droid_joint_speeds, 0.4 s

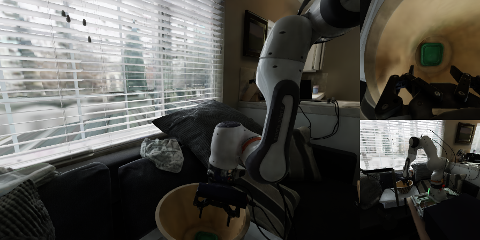R joints 22 41 2 -127 -15 175 102, 485 243 -84, 10 6 -99, 89 44 12, 87. Camera 217 695 376, 66 -72 -20, -74 -67 -2

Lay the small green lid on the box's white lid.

[0.03, 0.16, -0.02, 0.11, 0.01, 0.05, 0.01, 0.00]
